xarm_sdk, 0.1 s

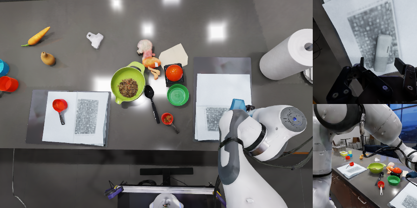R 446 -363 95, -1 -1 -100, 93 -37 -1, 77. Camera 448 -16 867, 13 6 -99, -4 -100 -6
arm.set_servo_cartesian([445.9, -363.0, 95.1, -179.6, 0.9, 68.2])
arm.set_gripper_position(737)

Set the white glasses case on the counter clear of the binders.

arm.set_servo_cartesian([457.3, -375.8, 90.6, -179.9, 0.0, 63.6])
arm.set_gripper_position(746)
